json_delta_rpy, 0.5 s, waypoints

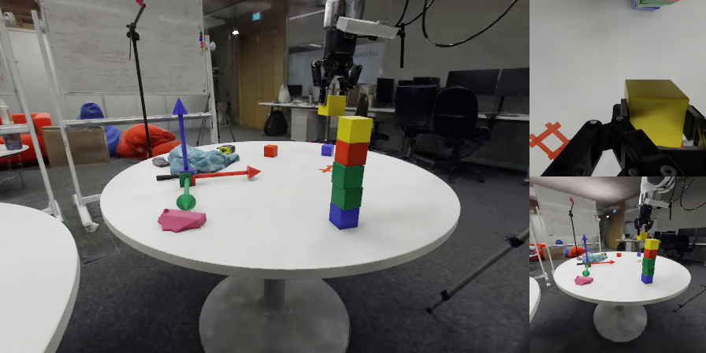R 634 62 273, 2 4 -100, 38 92 4, 51. Camera 236 660 308, 70 -64 -32, -67 -74 0

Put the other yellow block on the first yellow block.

{"arm": {"position": {"x": -80.4, "y": 63.1, "z": 44.6}, "rotation": {"roll": -2.1, "pitch": 1.0, "yaw": -2.0}, "grip": 0.12}}
